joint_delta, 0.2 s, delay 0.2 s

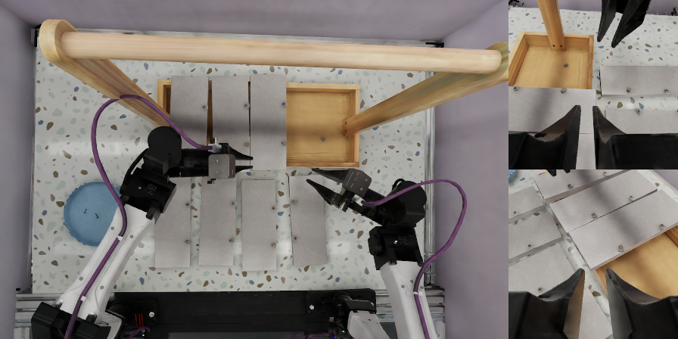R joints -6 83 47 6 -63 -26, 363 -198 178, 49 84 -23, 86 -51 -2, 22. L joints -25 114 86 3 62 20, 398 -44 205, 1 -98 -19, -100 -2 4, 15. Camera 378 -20 900, 1 -6 -100, -2 -100 5

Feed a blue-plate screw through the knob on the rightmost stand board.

R499500500498498499499 L500504502493500501499
